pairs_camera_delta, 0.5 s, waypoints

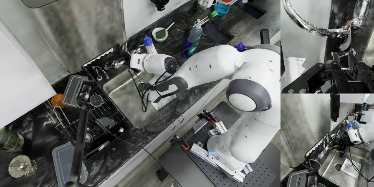R -86 -182 1012, -62 -21 76, 44 70 56, 19. Camera 1204, 0 -45 -89

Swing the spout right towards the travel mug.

position x=-4 y=-3 z=+11 rotation rx=-0.4 ry=+0.5 rz=+0.9 grip=-1
